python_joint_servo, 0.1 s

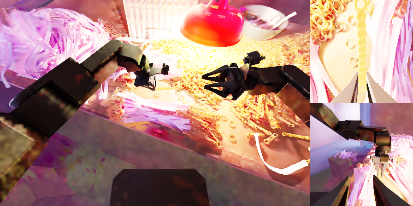R joints -29 42 35 -79 -40 73 -9, 492 -138 239, 0 100 -1, 100 0 -1, 37. L joints 49 -14 -51 58 33 -70 -55, 580 31 93, -6 -41 -91, -98 19 -2, 13. Torso joints 70. Base. Camera 219 27 577, 50 0 -86, -1 -100 0
right.servo_j([-0.505, 0.727, 0.608, -1.381, -0.702, 1.265, -0.149])
right.gripper.move(0.037)
left.servo_j([0.850, -0.245, -0.886, 1.004, 0.571, -1.226, -0.951])
left.gripper.move(0.013)
torso.move(0.070)
base.move(0.000, 0.000, 0.000)

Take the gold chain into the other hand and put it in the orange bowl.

right.servo_j([-0.508, 0.719, 0.612, -1.387, -0.695, 1.262, -0.156])
right.gripper.move(0.038)
left.servo_j([0.792, -0.295, -0.847, 1.097, 0.621, -1.187, -0.815])
left.gripper.move(0.000)
base.move(0.000, 0.000, 0.001)
